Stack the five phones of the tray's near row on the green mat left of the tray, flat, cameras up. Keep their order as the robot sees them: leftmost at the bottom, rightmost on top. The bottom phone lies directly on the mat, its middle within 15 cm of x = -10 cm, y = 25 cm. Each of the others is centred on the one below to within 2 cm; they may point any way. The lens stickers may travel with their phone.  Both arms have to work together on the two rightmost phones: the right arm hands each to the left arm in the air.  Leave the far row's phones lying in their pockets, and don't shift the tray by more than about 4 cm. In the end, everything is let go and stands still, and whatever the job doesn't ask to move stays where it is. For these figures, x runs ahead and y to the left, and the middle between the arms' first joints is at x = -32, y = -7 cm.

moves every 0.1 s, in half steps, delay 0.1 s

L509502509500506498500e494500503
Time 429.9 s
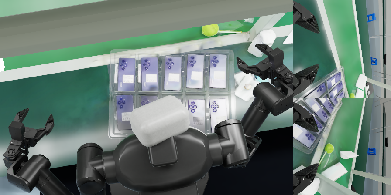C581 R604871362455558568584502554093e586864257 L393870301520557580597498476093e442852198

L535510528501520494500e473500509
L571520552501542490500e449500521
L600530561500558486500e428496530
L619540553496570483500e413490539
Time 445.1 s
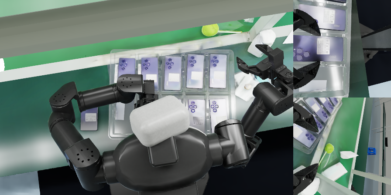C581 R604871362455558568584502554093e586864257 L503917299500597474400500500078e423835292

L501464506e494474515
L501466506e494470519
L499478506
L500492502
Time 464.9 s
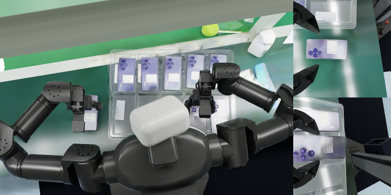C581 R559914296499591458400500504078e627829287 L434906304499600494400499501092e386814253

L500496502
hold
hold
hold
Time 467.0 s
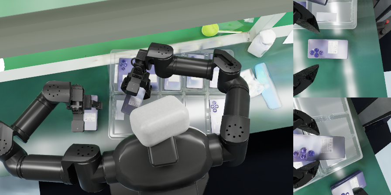C581 R486910318486590459405500532079e577831322 L434905304499600494400499501092e385814253

R498502504
hold
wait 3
L525506507506506501500e505510511
L594514526518520502500e520532536
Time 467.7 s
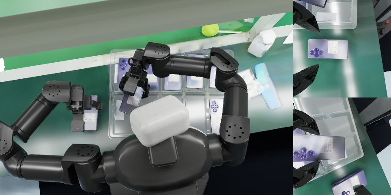C581 R485910319487591460405500532079e575830323 L434905305498600495400498501092e386815255

L683508538532536498500e540556571
L742484533544546489500e555560589
L736458514542544483500e557548583
L668458494528530483500e542528559
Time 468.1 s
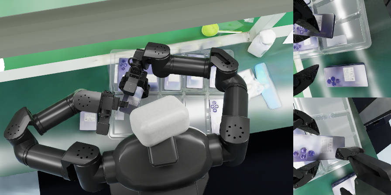C581 R485910319487591460405500532079e575830323 L468904314502598522403497523092e393823266

L576480490511514491500e519510526
L517498492
hold
hold
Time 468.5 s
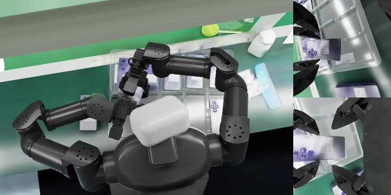C581 R485910319487591460405500532079e575830323 L483900313510595529405500532092e397826272

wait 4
R500488498
R501476494
R501470492
R499468492
R499468492500502500490
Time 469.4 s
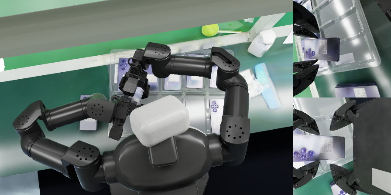C581 R485906318487591460405500532079e576829323 L483900313510595529405500532092e397826272

R499478494
R500478498
R502474500
R500480502
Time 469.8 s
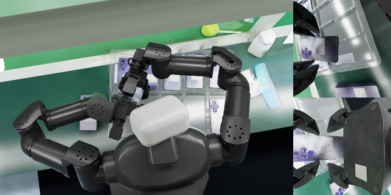C581 R485901317487591460406501533079e577828324 L483900313510595529405500532092e397826272

R500492502
hold
hold
L500500500500500500473
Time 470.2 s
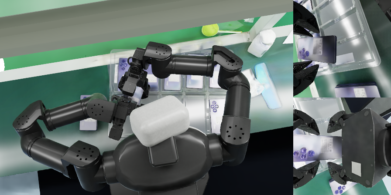C581 R485900317486591460406500533079e577827324 L483900313510595529405500532092e397826272

L500502500500500500473
L500502500500500500477
L500500500500500500488
L500500500500500500488
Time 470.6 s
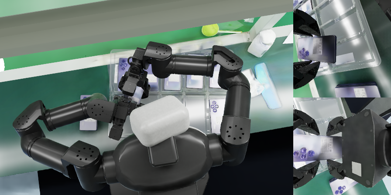C581 R485900317487591460406501533079e577827324 L483900313510595529405500532078e397826272

L500500500500500500488
R500498500500500500515
R500498500500500500515
R500500500500500500512
R502502500500500500506
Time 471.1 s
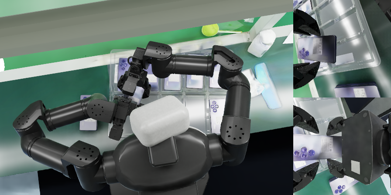C581 R485899317486591460406500533088e577827324 L483900313510595529405500532078e397826272

R504492504
R503480508
R503472512
R502472514
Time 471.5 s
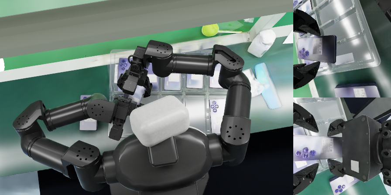C581 R486897318486591460406500533092e578826325 L483900313510595529405500532078e397826272

R503478512
R501488508
R502496502
hold
